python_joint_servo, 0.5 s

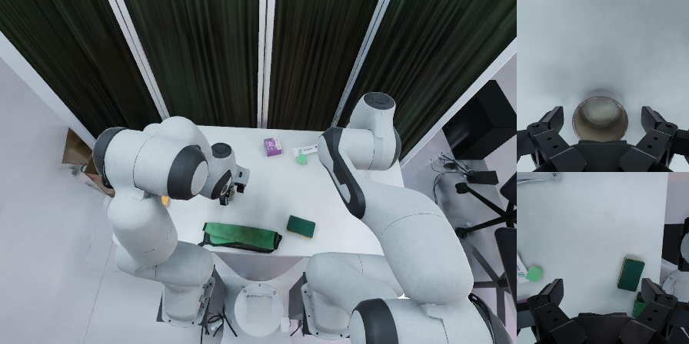R joints 1 -40 0 -153 -1 113 46, 329 -247 312, -2 -1 -100, -100 -1 2, 85. L joints -7 8 -8 -162 5 170 32, 347 147 34, 0 0 -100, -99 13 0, 85. Camera -149 6 1141, 48 2 -88, 7 -100 2
right.servo_j([0.019, -0.698, 0.002, -2.678, -0.012, 1.965, 0.799])
right.gripper.move(0.085)
left.servo_j([-0.116, 0.136, -0.143, -2.831, 0.096, 2.966, 0.564])
left.gripper.move(0.085)

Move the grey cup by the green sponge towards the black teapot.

left.servo_j([-0.125, 0.155, -0.123, -2.818, 0.117, 2.967, 0.546])
left.gripper.move(0.032)
